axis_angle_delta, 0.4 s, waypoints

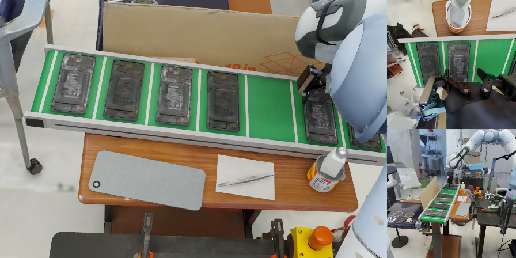R 607 -278 85, 0 -1 -100, 14 99 -1, 88. Camera 1 200 893, 54 -18 -82, -9 -98 15

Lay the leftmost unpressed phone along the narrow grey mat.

position: 0.0 -0.8 -4.0; rotation: 1.00 0.03 0.05 0.6
